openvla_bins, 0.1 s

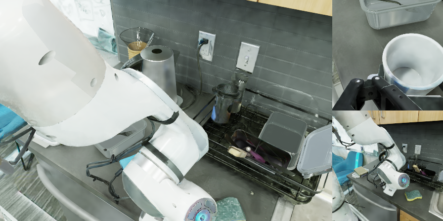R -64 180 765, -37 -1 93, 89 -30 35, 74. Camera 695, 0 -75 -66

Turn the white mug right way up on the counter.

128 127 128 128 128 128 95
